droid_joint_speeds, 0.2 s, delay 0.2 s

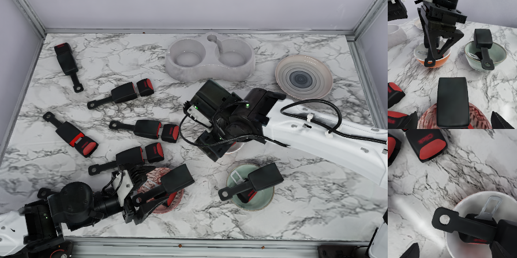R joints 54 114 91 -49 4 2, 279 -46 101, 25 21 -95, 76 -64 6, 72. L joints -64 72 13 41 -1 -2, 154 90 121, 44 -84 -32, -89 -46 0, 76. Camera 1 -6 720, 44 2 -90, 1 -100 -1

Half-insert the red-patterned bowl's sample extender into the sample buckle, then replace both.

[0.00, 0.00, 0.00, 0.00, 0.00, 0.00, 0.23, -0.03, 0.58, 0.08, 0.32, -0.07, -0.01, 0.18]
